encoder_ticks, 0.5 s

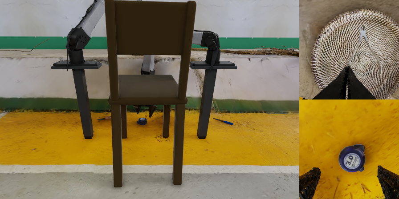R joints 59 176 89 -3 -16 -88, 151 9 64, -22 14 -96, 56 83 -1, 94. L joints -35 137 122 -60 -12 -62, 449 49 463, 31 3 -95, 45 -88 12, 4. Camera -830 5 585, 92 -3 -39, -3 -100 1
2715,4046,3065,2012,1869,1051,94,1645,3606,3431,1361,1911,1338,4

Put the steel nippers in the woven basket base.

2719,4148,3168,2031,1874,1119,94,1645,3609,3337,1461,1909,1338,0
